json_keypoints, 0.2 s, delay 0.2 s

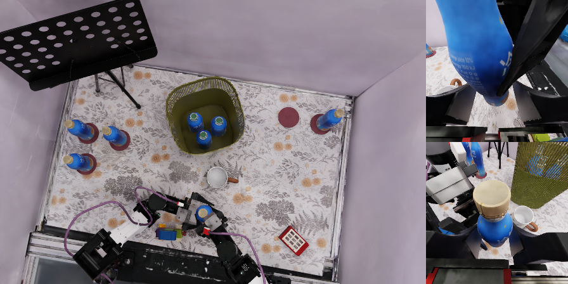R 242 -35 212, 68 68 -28, 71 -71 0, 52. L 229 -50 157, -15 -99 -2, -99 15 -4, 74. Camera 300 -60 1547, 14 2 -99, 16 -99 0
{"right": {"points": [160.2, -116.5, 245.7, 216.3, -9.6, 212.1, 267.3, -60.8, 212.2]}, "left": {"points": [246.7, 68.2, 159.3, 182.2, -43.3, 155.6, 275.3, -57.5, 159.0]}}

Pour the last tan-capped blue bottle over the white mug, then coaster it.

{"right": {"points": [163.0, -115.3, 264.3, 235.1, -20.9, 240.7, 258.0, -44.1, 240.1]}, "left": {"points": [249.7, 131.4, 148.6, 184.1, 17.5, 144.2, 290.7, 6.9, 138.9]}}
